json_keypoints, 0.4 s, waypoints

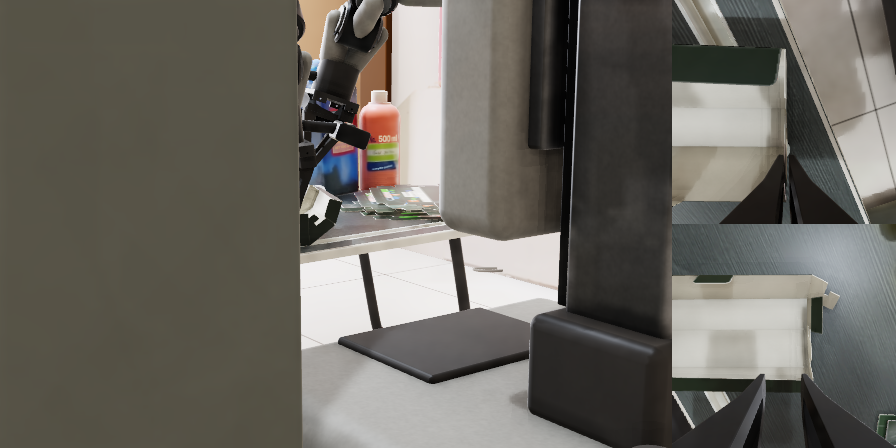R 484 -80 98, 11 30 -95, 92 -38 -1, 22. L 377 21 43, -3 -9 -99, -93 37 -1, 3. Camera -611 626 247, 81 -56 -18, -57 -82 0
{"right": {"points": [470.1, -116.7, 211.2, 464.0, -72.1, 98.0, 503.1, -88.2, 97.4]}, "left": {"points": [380.7, 32.0, 162.5, 366.0, 25.0, 43.1, 387.6, 16.3, 43.2]}}

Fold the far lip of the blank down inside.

{"right": {"points": [430.6, -160.5, 189.3, 427.7, -107.9, 79.3, 468.0, -124.8, 78.8]}, "left": {"points": [380.8, 32.0, 162.4, 367.6, 24.2, 43.0, 386.1, 16.7, 43.1]}}
